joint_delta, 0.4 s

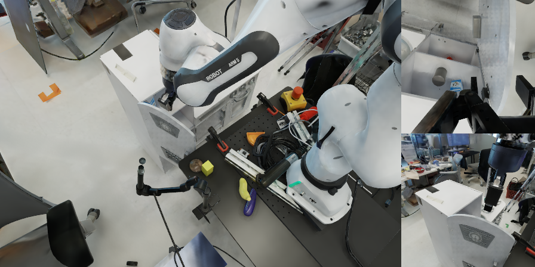R joints 73 -2 -44 -144 -2 150 6, 435 243 557, 11 7 -99, -41 91 2, 52. Camera -15 457 1281, 37 -27 -89, -58 -82 0

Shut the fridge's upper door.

R512486526462462486588499
